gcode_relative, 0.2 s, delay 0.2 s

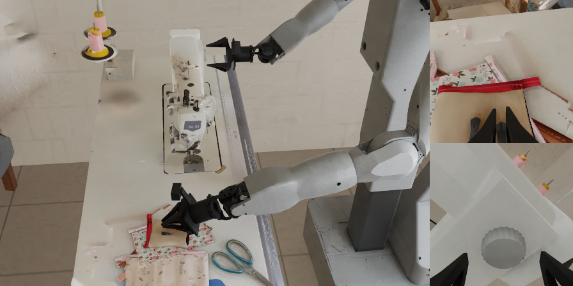R 587 -347 156, 100 -3 0, -3 -71 70, 68. L 781 337 33, 86 -17 -47, -20 -98 -2, 9. Base. Camera 760 1349 1129, -9 -77 -63, -99 11 0

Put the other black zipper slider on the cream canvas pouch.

T1 G91 G1 X1.0 Y0.2 Z0.0 A0.0 B0.0 C0.0 S69.9
T2 G91 G1 X0.5 Y-1.3 Z-0.3 A0.0 B0.0 C0.0 S0.0
